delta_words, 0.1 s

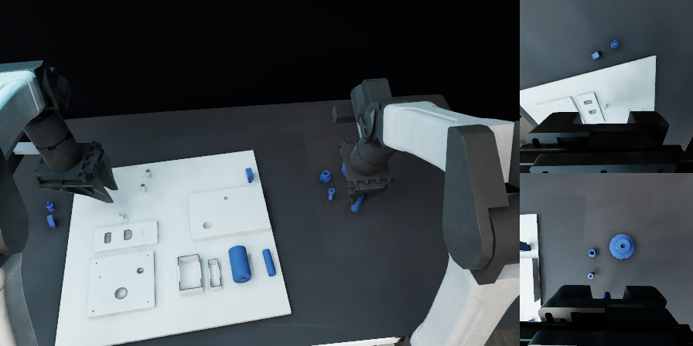R 188 651 492, -3 94 35, 99 -1 12, 13. L -269 613 479, 10 100 -1, 7 0 100, 26. Camera 707, 0 76 65, 100 0 0

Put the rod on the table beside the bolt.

R right 1 down 20 near 13 tipnear 3 close 13 L right 0
